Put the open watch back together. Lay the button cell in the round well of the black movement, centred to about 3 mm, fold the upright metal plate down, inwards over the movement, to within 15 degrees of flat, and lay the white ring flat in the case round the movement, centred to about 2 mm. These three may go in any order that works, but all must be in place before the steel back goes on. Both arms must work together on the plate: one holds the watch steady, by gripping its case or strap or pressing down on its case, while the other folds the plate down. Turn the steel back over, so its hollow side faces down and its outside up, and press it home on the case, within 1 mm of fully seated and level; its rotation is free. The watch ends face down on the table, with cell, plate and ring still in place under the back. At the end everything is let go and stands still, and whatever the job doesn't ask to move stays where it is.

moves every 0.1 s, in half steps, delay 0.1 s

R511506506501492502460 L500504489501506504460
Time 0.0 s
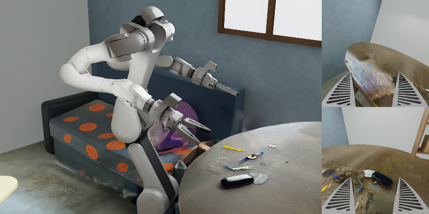C520 R547670633584541465461501408119e408623714 L602662752586536465475470408119e442624800

R520512513499484503460 L498510479502512506460
R543524526500470504460 L500510461504520509460e548546554
R560536536500458506460 L500514452505524513460e571566564
R572536540499452507463 L499514444507528512460
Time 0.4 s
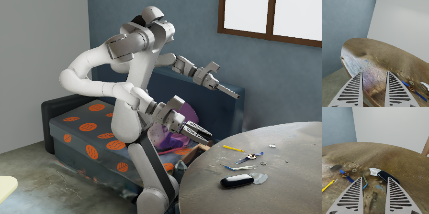C520 R552674637587544479476500403054e409632705 L601666748580542458469470410055e448630805

R577538542499448507486 L502514445507528512460
R581538541497446508500 L501508450504526511473
R580538537497446508500 L504504455503524507493e600562524
R579536535496448506500 L505504464502518506500e588542527
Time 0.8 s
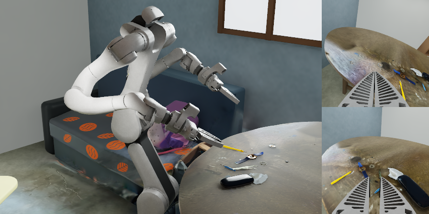C520 R567683647586549512514500401028e419649677 L600669738567551446455470416000e466646811

R579536535496448506500 L505510474507516506500
R576532534496452506500 L503508475505514507500
R574528524495458504500 L505510481505512507500
R563524518496474501500 L504514483507514506500e579484567
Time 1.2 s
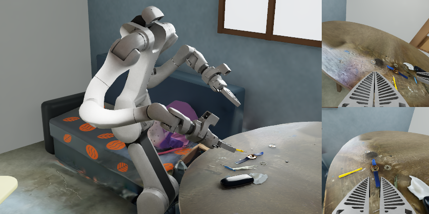C520 R580693657573554541548502412028e437655652 L599671731557555440447469421000e483651819

R554522511497486499500 L504516479507516506500e586478563
R539524512497494499500 L507514474507518508500
R533524508 L506512467506522510500
R525518509 L508516462508526510500e629460547
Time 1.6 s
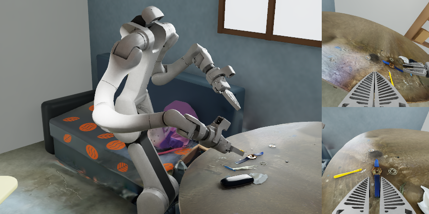C520 R589700661568556547556502417028e449657645 L598674724545561435440467427000e501647829

R519510505 L509520458511528511500e637440546
R512502502 L514520454513526510500
R506500500 L519518451512526508500
L524512447514522503500e641418501
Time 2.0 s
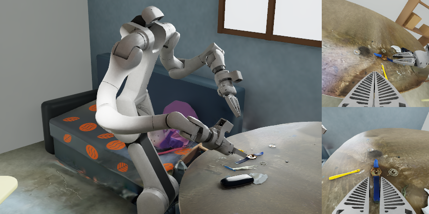C520 R592702662569555547556502417028e451658645 L596680714525569432429465439000e528638835

L524510443517520500500e639406491
L537510448517514495500
L543502446516512491500
L539496437516512491500e608454435
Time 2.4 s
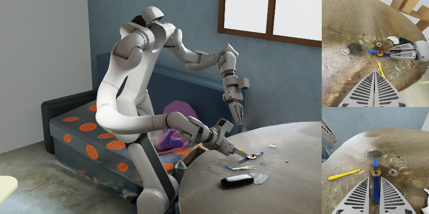C520 R592702662569555547556501417028e451658645 L596687702512578439422470446000e554626830

L538496433517512489500e603454424
L553492427517510484500
L540496413517512489500
L531500406520516490500e585460369
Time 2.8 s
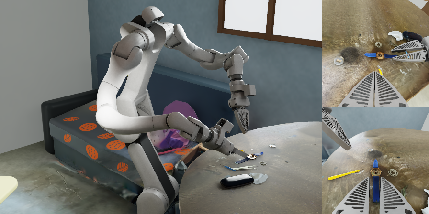C520 R592702662569555547556501417028e452658645 L600693689511586450416481449000e573620812

L528504403522518489500e577442359
L538500403521516487500
L532506403521516487500
L517512420518512491500
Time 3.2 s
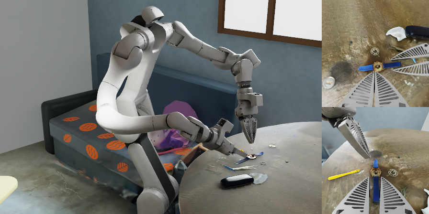C520 R592702662569555547556501417028e452658645 L605698672511593464410494457000e586612784

L505514433513510495500e510444401
L501518459506506498500e508452445
L512504471
L507508486
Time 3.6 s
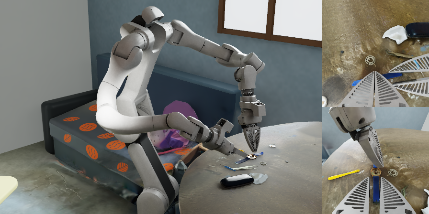C520 R592702662569555547556501417028e452658645 L605703662512595471407500462000e588604766

L499510492
L499508496e505478496
L499504498e506476498
L510488494
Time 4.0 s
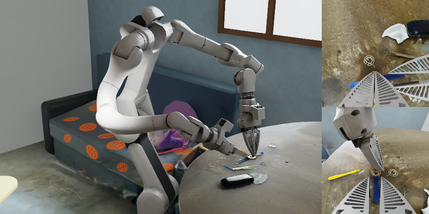C520 R592702662569555547556501417028e452658645 L605706661512595471407501462000e588603765

L502494495
L499496496
L499496496
hold
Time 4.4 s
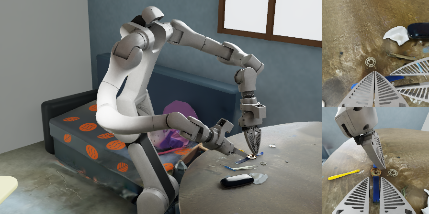C520 R592702662569555547556501417028e452658645 L606705661513595471408501462000e589602765

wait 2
R503506503
R509512505
R507508501
R506506500
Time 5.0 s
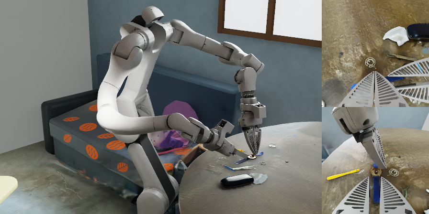C520 R593703663569555547556501417028e452658646 L606705661513595471408501462000e589602765

R507508501502498499500
R505506502
R505504502
R504504505
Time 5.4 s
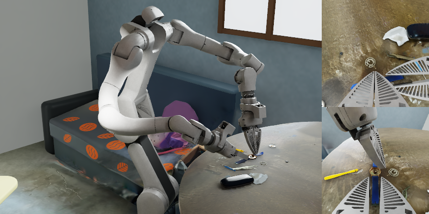C520 R594705663569555548556501417028e454659646 L605705661513595471408501462000e589602765

R503504503
R503504501
R504504500
R504504500
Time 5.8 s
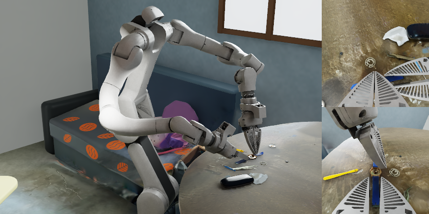C520 R595706663568555548557502418028e454659646 L605705661513595471408501462000e589602765

hold
R503502501
hold
R503502501
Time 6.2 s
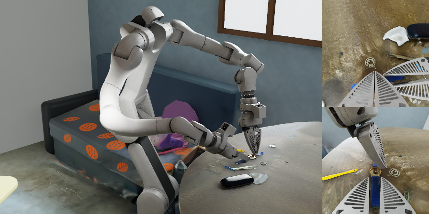C520 R595706663568555548557502418028e455659646 L605705661513595471408501462000e589602765

R500502500500500500495
R500500500500500500495
R500500500500500500494
R500500500500500500494
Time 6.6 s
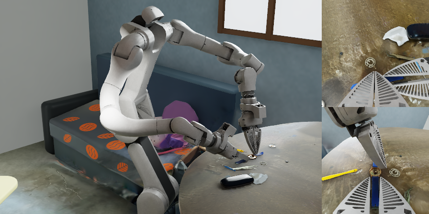C520 R596706664568555548557502418022e455659646 L605705661513595471408501462000e589602765

R500500500500500500494
R500500500500500500495
hold
hold
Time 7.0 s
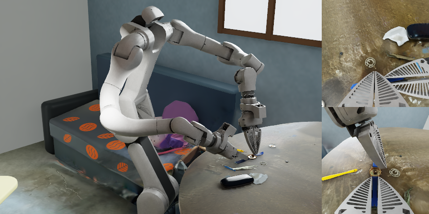C520 R596706664568555548557502418014e455659646 L605705661513595471408501462000e589602765

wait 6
R500500500500500500509
R500500500500500500509
R500500500500500500506
hold
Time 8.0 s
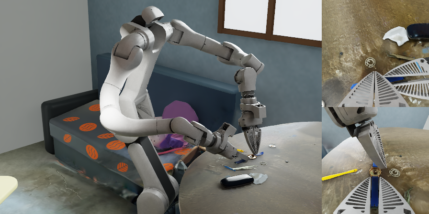C520 R596706664568555548557502418021e455659646 L605705661513595471408501462000e589602765

hold
hold
hold
R500502500
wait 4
R500500500500498500495
R500500500500500500495
R500500500500500500494
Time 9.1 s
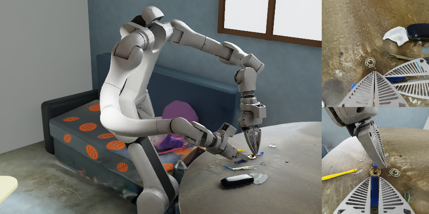C520 R596707664568555548557502418018e455659646 L605705661513595471408501462000e589602765

R498500501500500500495
hold
hold
R497502499500500500507
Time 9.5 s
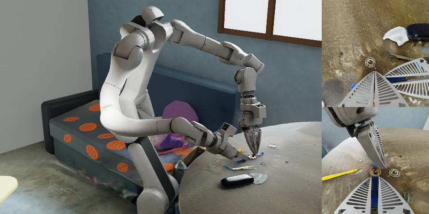C520 R596707664568555548557501418016e455659646 L605705661513595471408501462000e589602765

hold
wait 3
L500506504
L499512509499502498500
L497516514
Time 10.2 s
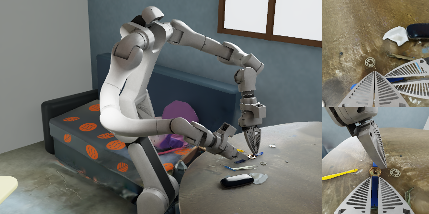C520 R596707664568554548557501418016e455659647 L605705661513595470407501462000e589601766

L494516517e507478512
L499512513e508468503
L510492504
L503496507
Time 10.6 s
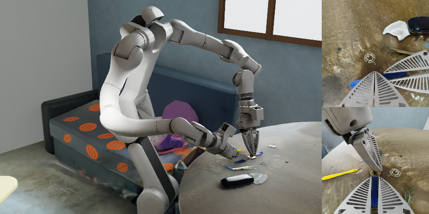C520 R596707664568554549557501418016e455659647 L604708664513595470407501463000e590599768

L497502510
L497506510
L496510510e503486501
L497508508e504482499
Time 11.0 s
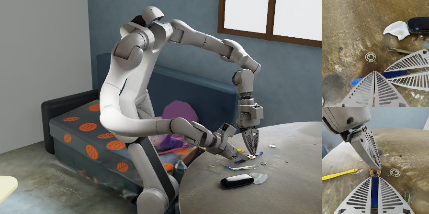C520 R596707664568554548557501418016e455659647 L604708665513595470407501463000e590599769

L506496500
L503502501
L499506503
L501506502
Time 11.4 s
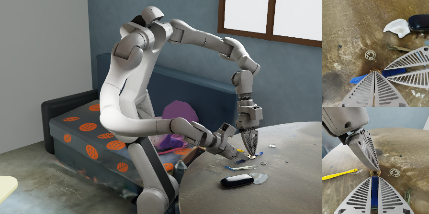C520 R596707664568554548557501418016e455659647 L604709666513594470407501463000e590597770

L501506502
L501504502
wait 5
R500498500 L499500503
L499494503
L499490503
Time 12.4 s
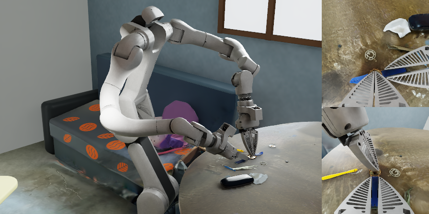C520 R596707664568554548557501418016e455659647 L604709666513594470407501463000e590597770

L500486511505498502521
R500498500 L504484520509494505521e502468484
R501498502500500500514 L510482535516488507515e502454473
R500498500500500500510 L519474542520482507500
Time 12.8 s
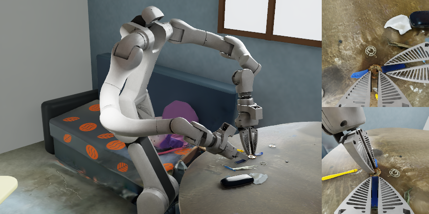C520 R596706664569554548557501418018e455659646 L603708670511596475409500459018e591594768

L521470546522480511500
R500498500 L518476555524480512500
R499498503 L517482553523482510500e489442451
L516484545521484509500e485444446
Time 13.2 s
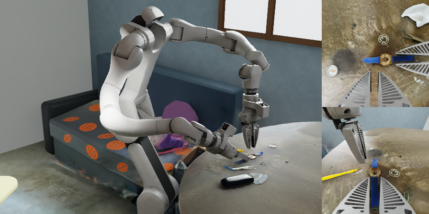C520 R596706663569554548557501418026e455659646 L605706682504600494416500446019e590586761

L520482522512488504500
L513494516510492503500
L502506510505496502500e490482474
L500510500e491480478
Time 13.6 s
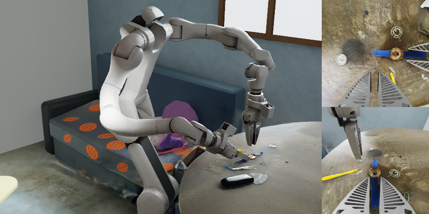C520 R596706664569554548557501418026e455659646 L607707689499600504421502439019e588580754

L504500488
L505500491
L503498497
Le494486491
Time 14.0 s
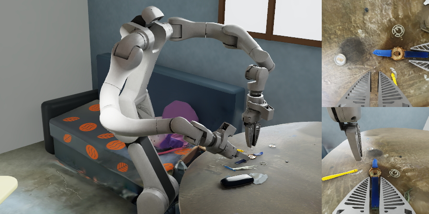C520 R596706664569554548557501418026e455659646 L607708689500600504421502439019e587578751

Le494486491
L502490488
L499494492
hold
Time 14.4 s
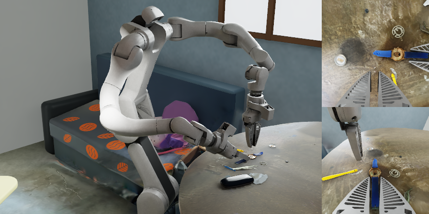C520 R596706664569554548557501418026e455659646 L607708689500600503421502439019e586577751

hold
hold
hold
hold
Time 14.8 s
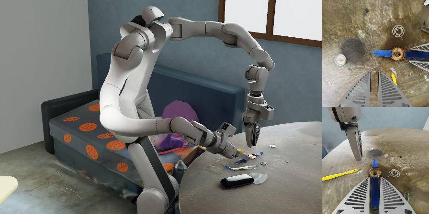C520 R596706664569554548557501418026e455659646 L607708689500600503421502439019e586577750

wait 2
L499506498500500500495
L499510498500500500495
L500510500
L503510501e494492490
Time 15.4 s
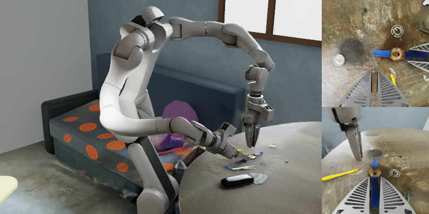C520 R596706664569554548557501418026e455659646 L607708688499600503421501439014e586577750

L503510501e493490488
L508502493
L502504495
L504506499
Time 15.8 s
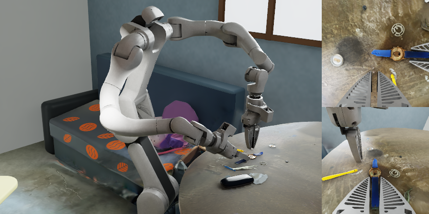C520 R596706664569554548557501418026e455659646 L606710688499600503421501439014e585576748

L504508500
L503508501
L503506501
L503506501
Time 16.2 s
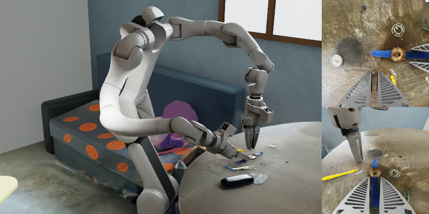C520 R596706664569554548557501418026e455659646 L606711688499600503421501439014e585577748

L503506501
L503504501e495494493
L503504501e495494493
L506500498
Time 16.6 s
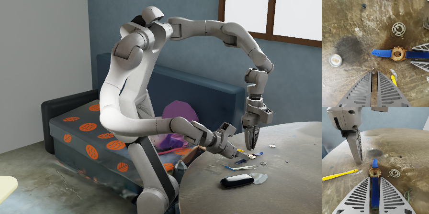C520 R596706664569554548557501418026e455659646 L606712688499600503421501439014e585576747

L504500500
L503502503
hold
hold
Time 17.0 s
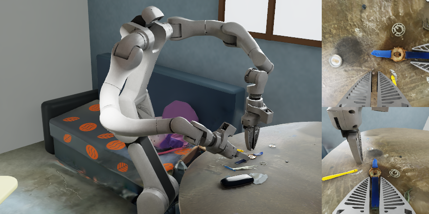C520 R596706664569554548557501418026e455659646 L606712688499600503421502439014e585576747

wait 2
L503500501500500500495
L503502501500500500495
L500500500500500500495
L497500499500500500495
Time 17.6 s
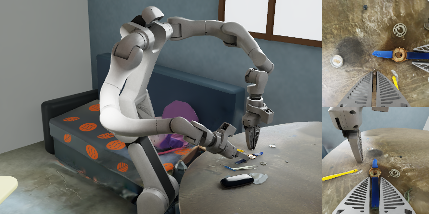C520 R596706664569554548557501418026e455659646 L607712688500600503421502439007e585576747

L497500499500500500495
hold
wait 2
L497494499500500500508
L497488499
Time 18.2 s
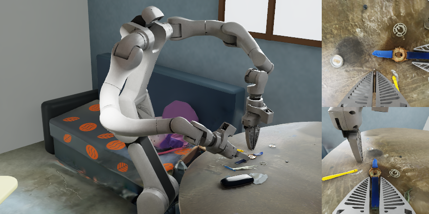C520 R596706664569554548557501418026e455659646 L607712689500600504421502439005e585576747

L499488492500506500500
L499490487500512500500
L493488477501524502500
L489488472501532502500
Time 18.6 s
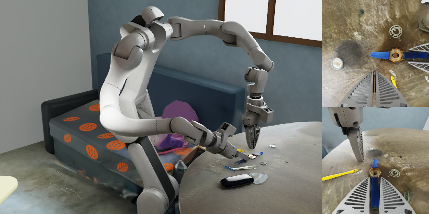C520 R596706664569554548557501418026e455659646 L607710686501600503417502444005e583575745

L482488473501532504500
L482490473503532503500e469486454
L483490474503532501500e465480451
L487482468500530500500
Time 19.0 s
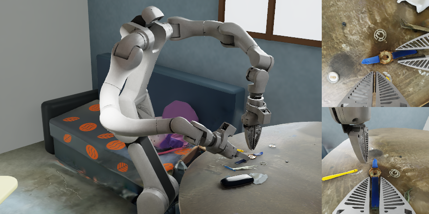C520 R596706664569554548557501418026e455659646 L605708681500600504406502465005e579574737

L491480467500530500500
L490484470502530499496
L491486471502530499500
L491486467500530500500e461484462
